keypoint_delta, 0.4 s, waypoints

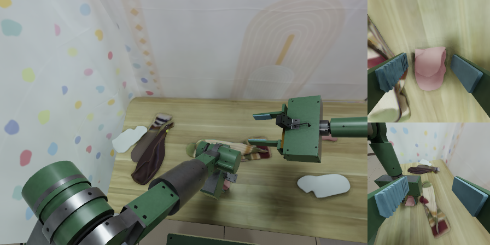R 134 564 245, -83 50 24, 28 1 96, 71. L 51 786 156, 22 97 -4, -36 4 -93, 72. Camera 817, -10 89 44, 99 12 0

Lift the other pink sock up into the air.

R514491496503501503500501495 L503515498499500496503499504
